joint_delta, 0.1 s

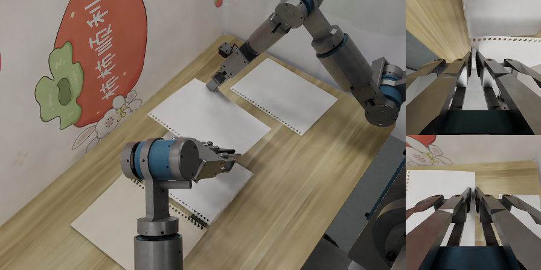R joints 136 -104 -99 -87 -13 105 12, 563 -166 136, 50 -3 -86, -5 -100 0, 8. L joints -113 -91 132 -108 -47 90 -146, 393 -14 139, -4 -70 -71, 100 -6 0, 8. Camera 93 473 953, 38 -48 -79, -79 -62 0

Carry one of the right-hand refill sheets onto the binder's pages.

R508515460514533496539492 L515515492486499499507492
